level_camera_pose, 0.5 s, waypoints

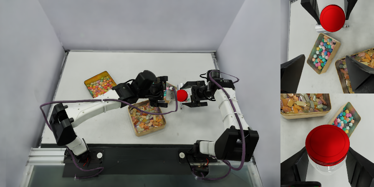R 242 767 450, -34 87 34, -11 -40 91, 72. L 119 692 426, 82 49 30, 0 52 -86, 80. Camera 943, 1 86 52, 100 -1 0
R560692362466587534489460591072 L530673357582549530500552414080

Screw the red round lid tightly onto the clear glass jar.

R565691349438571534525477594032 L504674358581552528499549413080
